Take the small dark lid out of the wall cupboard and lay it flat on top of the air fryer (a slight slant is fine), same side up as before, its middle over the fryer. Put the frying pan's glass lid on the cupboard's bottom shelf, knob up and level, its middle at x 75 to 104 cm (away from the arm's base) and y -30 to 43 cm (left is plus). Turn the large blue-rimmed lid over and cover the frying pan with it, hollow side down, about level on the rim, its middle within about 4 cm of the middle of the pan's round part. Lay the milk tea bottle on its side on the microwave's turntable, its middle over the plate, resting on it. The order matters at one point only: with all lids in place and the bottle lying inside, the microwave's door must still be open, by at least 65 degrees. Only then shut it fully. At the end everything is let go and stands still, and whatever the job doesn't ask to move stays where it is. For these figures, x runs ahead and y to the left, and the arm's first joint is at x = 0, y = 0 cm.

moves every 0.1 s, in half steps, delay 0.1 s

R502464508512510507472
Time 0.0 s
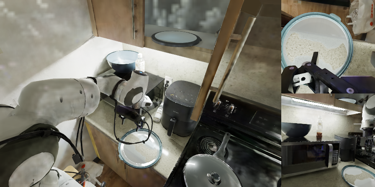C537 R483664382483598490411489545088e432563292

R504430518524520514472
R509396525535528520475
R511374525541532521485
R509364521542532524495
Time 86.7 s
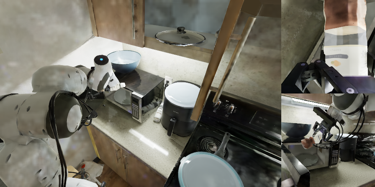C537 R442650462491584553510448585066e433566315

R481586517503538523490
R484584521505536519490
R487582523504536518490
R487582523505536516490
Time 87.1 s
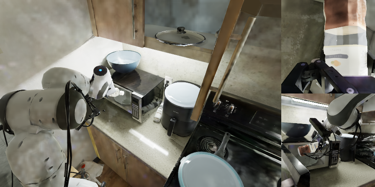C537 R440666467494582556530448580066e433569325

R489580524505536516490
R493580528506534515490
R499580530507534513490
R508576539509534508490
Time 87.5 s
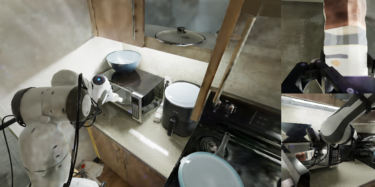C537 R439680471499580559546448572066e432574336

R513572551511534504490
R522558567517530498490
R529548578523528492490
R542526588530522483490
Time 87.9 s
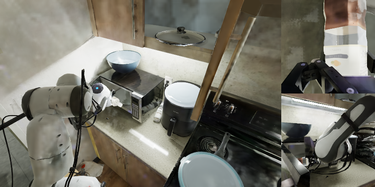C537 R441691479508575565554441561066e426583347

R553510594533516477490
R558496597534512473490
R562486597534512473490
R564484594530510475490
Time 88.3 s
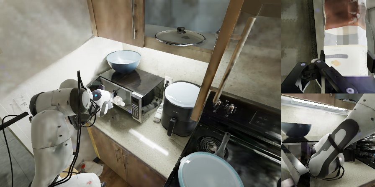C537 R448693489519564574548428550066e421593356

R557486587525508480490
R544486568517506486490
R541486558512506491490
R535486547509504496490
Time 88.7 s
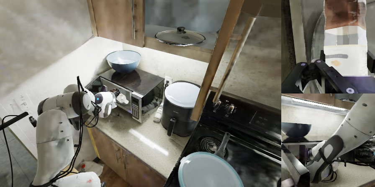C537 R454696499525556579542420543066e419604363

R534484542507504499490
R532486536504504500490
R527484529
R520488525
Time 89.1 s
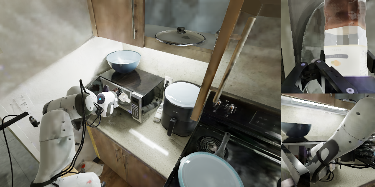C537 R457696503527553580542418540066e420609366

R515490522
R514494519
R514496519
R514496519
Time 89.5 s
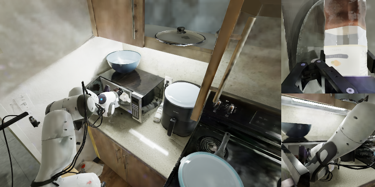C537 R458698505527553580542418540066e420611368

R514490517
R510492510
R509492508
R506492506
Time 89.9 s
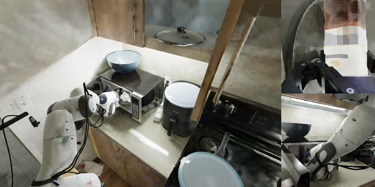C537 R459698506527552581542418539066e421613368

R507492504496502503518
R507492504496502503518
R507492504497502501518
R504494500497502501511
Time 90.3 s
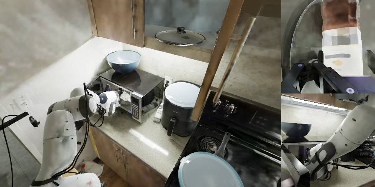C537 R460697507527552581542418539082e421613368

R503498495
R501500494
R501500494
R501500494
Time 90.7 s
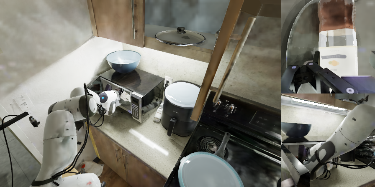C537 R460697508527553580543419539084e421613368

R501500494
R501500494
R501500494
R500500496
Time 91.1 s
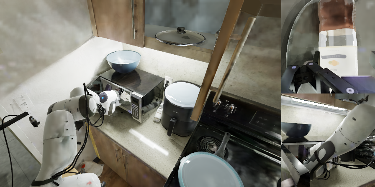C537 R460697507527553580543419539084e421613368

R500500496
R500500496
R500500496
R500500496
R500500496
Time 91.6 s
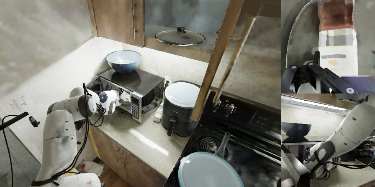C537 R460697507528553580542419540084e421613368

hold
hold
hold
hold
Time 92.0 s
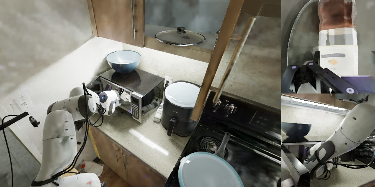C537 R460697507528554580543419540084e421612368

R487484479
R476468457
R461468435499498502500
R448470420497496501500
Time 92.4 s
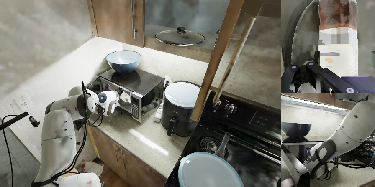C537 R458695503527554579543419540084e420608366

R444476411489494503500
R445482407483490506500
R444482404476488510500
R445482405471486511500
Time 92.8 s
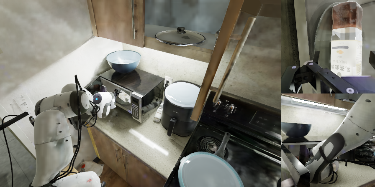C537 R450694489523562575543424549084e418596357

R432456409467482514460
R418432413466480515460
R405400424467480518460
R402378429469482519460
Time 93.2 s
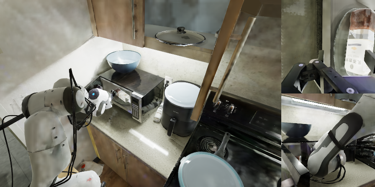C537 R440689479514574566543435563061e418584347

R403364441471484518460
R405360449473486519460
R413358458476490519460
R419356468479492518468
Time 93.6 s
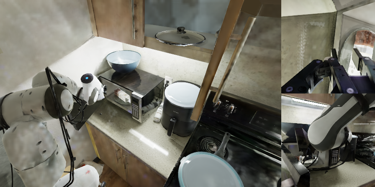C537 R423671470500584554542451576022e419573330

R424350480480494516478
R424346489482496515488
R420346496482496515500
R415350500482498515500
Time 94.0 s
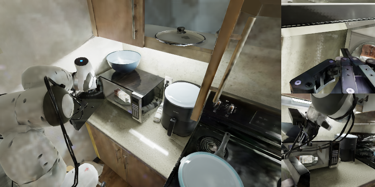C537 R409651463487589543542465584000e424567321

R409370506484498516500
R403388510485500519500
R402436519489502519500
R407476526492506518500
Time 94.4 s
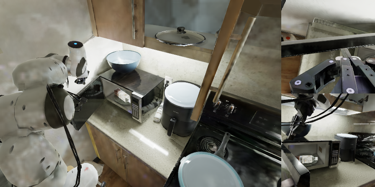C537 R394635459474591534540478589000e425567319

R423522535497508517500
R435552542498510515500
R451566546502512513500
R466566548507510508500
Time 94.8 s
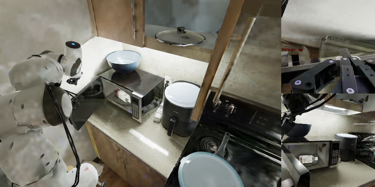C537 R381641459465589530543487589000e422568321

R480554544509508505500
R494544540508508502500
R502532538508506502500
R507526536509506500500
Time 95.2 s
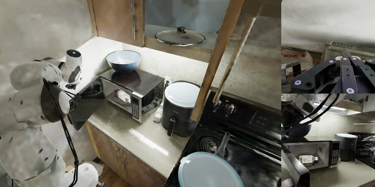C537 R378651460463588530545489589000e419570324

R509520537509506500500
R509516537508504498500
R507514536508504498500
R507512536508504498500
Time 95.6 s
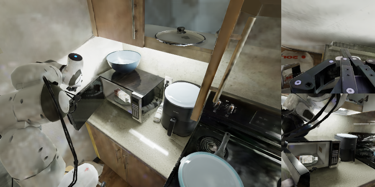C537 R378654460462588530545489589000e418570325

R510514535508506498500
R510514535508506498500
R510510535508504498500
R510504535508504498500
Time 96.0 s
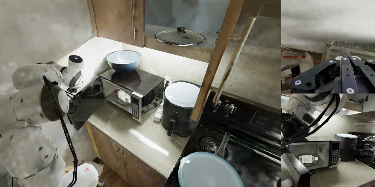C537 R378657460462588530545489588000e417570325

R509498537508504498500
R509496537508506498500
R509494537508506498500
R509494537508506498500
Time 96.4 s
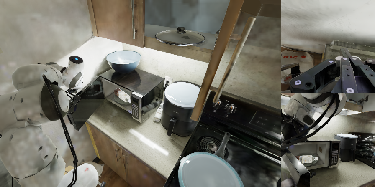C537 R378657461462587531546488588000e417571326

R507496532506504497500
R502496524
R499496518
R498496512
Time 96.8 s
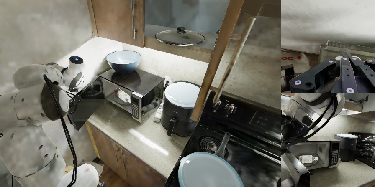C537 R379657464464587534547486587000e417571327

R499498506
hold
hold
R500500496
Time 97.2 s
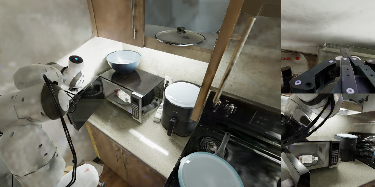C537 R379657465464587534547485587000e416572328

R500498496
R500498496
R500500496
R500500496
R500500496
R500500496
R500500496
R500500496
